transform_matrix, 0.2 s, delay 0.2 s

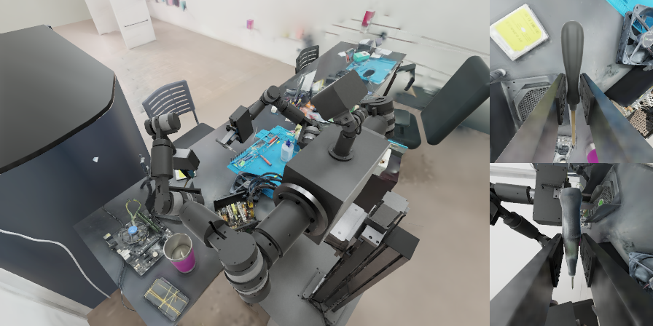R 447 39 226, -8 97 -25, 0 -25 -97, 18. L 497 212 124, -10 -25 -96, -87 -45 20, 15. Camera -127 517 905, 47 -49 -73, -72 -69 0
right matrix: 0.997 0.000 -0.077 0.447 0.075 -0.246 0.966 0.039 -0.019 -0.969 -0.245 0.226; gripper: 0.018
left matrix: 0.483 -0.871 -0.097 0.497 -0.859 -0.449 -0.246 0.212 0.171 0.202 -0.964 0.124; gripper: 0.015

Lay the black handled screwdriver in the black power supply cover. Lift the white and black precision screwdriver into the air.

right matrix: 0.997 0.003 -0.083 0.445 0.081 -0.238 0.968 0.043 -0.016 -0.971 -0.237 0.228; gripper: 0.000
left matrix: 0.535 -0.823 -0.192 0.493 -0.831 -0.471 -0.295 0.271 0.152 0.318 -0.936 0.086; gripper: 0.000
